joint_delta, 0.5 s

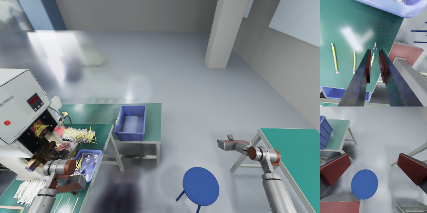R joints 109 -76 -86 -78 16 53 -8, 605 -441 167, 71 -3 -70, 0 -100 3, 84. L joints -85 -93 88 -99 2 95 -8, 338 485 45, -2 0 -100, 17 -98 0, 12. Torso joints 308. Base. Camera 59 2 955, 75 -1 -66, 0 -100 0

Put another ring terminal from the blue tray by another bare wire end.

L494499501493501513503501 B500500500
